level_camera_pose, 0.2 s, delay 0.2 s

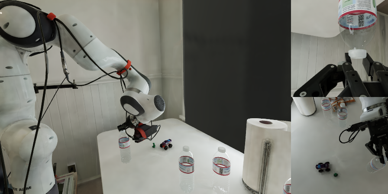R -152 319 753, -59 55 59, -69 3 -72, 27. Camera 521, -1 19 98, 100 6 0
R462580438441555559431503428027

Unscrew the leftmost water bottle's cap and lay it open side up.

R461583437424558529465500406000
